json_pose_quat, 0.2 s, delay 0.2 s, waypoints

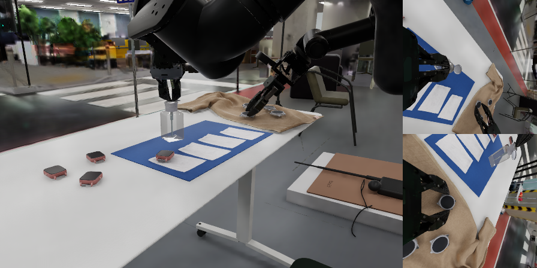R 481 -356 27, 55 33 -76, 57 -82 6, 51. L 549 7 130, 40 -51 -76, -79 -61 0, 2. Camera -59 667 306, 57 -76 -30, -80 -60 0
{"right": {"position": [0.481, -0.356, 0.027], "rotation": [0.078, -0.893, -0.290, -0.336], "gripper": 0.051}, "left": {"position": [0.549, 0.007, 0.130], "rotation": [0.151, 0.842, -0.414, 0.312], "gripper": 0.002}}

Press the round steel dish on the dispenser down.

{"right": {"rotation": [0.079, -0.894, -0.290, -0.334], "gripper": 0.040}, "left": {"position": [0.547, 0.010, 0.125], "rotation": [0.151, 0.844, -0.413, 0.307], "gripper": 0.001}}
